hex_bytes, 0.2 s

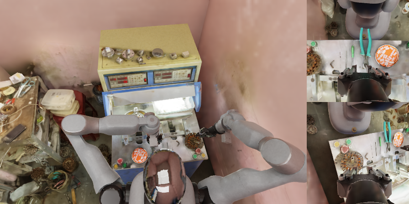R 280 1062 449, -42 90 12, -90 -43 5, 31. L 11 1101 411, 10 99 2, -99 10 -12, 31. Camera 1226, 0 83 56, 100 1 0

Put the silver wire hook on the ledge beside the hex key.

800800800800800800B0C81396C6AE8078067F399E
